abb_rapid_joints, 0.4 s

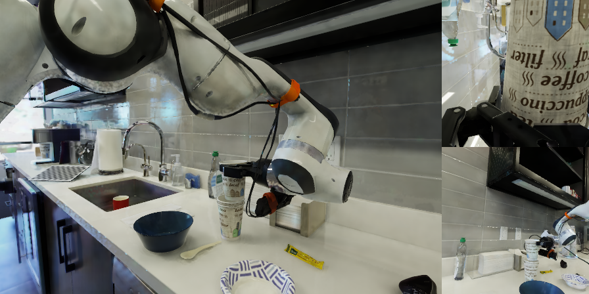R joints -22 37 0 -91 80 78 -129, 662 30 228, 11 99 0, -99 11 0, 83. Camera 110 -428 358, 74 67 -10, 67 -74 -1
MoveAbsJ [-22.2,37.3,0.2,-90.7,79.7,78.1,-128.7], vmax, fine, tool0;
g_MoveTo 83.3;

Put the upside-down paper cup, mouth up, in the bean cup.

MoveAbsJ [-15.9,33.0,-4.4,-93.7,68.0,90.3,-128.6], vmax, fine, tool0;
g_MoveTo 83.8;
